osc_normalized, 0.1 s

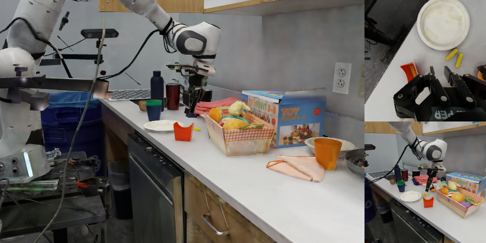R 604 106 104, -17 22 -96, 81 59 -1, 30. Camera 90 -1118 372, 36 91 -23, 93 -37 0

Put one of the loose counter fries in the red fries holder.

[0.049, 0.044, -0.051, -0.025, -0.017, -0.054, 0.33]
